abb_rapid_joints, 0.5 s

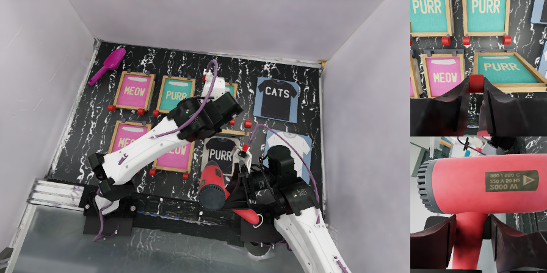R joints 21 39 30 -32 -80 22, 47 -107 222, -23 96 -14, 49 -1 -87, 54. L joints -57 121 134 -77 -29 -46, 294 -51 227, 61 -5 -79, -8 -100 0, 20. Camera 38 -43 856, 30 0 -95, 4 -100 1
T_ROB_R: MoveAbsJ [21.1,39.1,30.4,-32.1,-80.0,22.0], vmax, fine, tool0;
T_ROB_R: g_MoveTo 53.7;
T_ROB_L: MoveAbsJ [-57.5,121.5,134.1,-77.3,-29.1,-45.8], vmax, fine, tool0;
T_ROB_L: g_MoveTo 20.0;

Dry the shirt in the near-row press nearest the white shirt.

T_ROB_R: MoveAbsJ [23.2,39.3,31.7,-36.2,-78.0,13.2], vmax, fine, tool0;
T_ROB_R: g_MoveTo 34.5;
T_ROB_L: g_MoveTo 17.0;
